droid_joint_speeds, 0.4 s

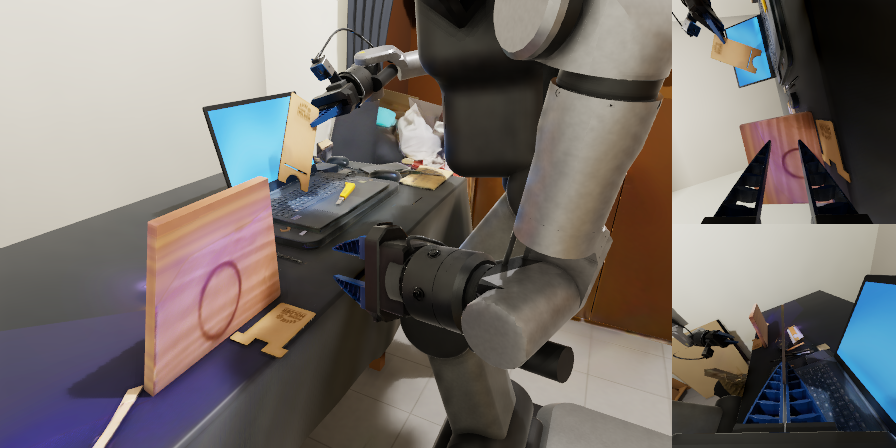R joints -39 -60 45 -91 40 -51 16, 368 -37 221, 3 95 -30, 95 -12 -29, 3. L joints 49 58 -35 -89 -149 69 13, 93 328 105, 91 -35 -22, -15 21 -97, 37. Camera -187 821 402, 46 -80 -38, -87 -50 0

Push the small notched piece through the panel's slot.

[0.03, -0.06, -0.08, -0.09, 0.05, 0.03, -0.18, 1.00, -0.12, -0.26, 0.00, 0.44, 0.20, 0.20, -0.27, 0.65]
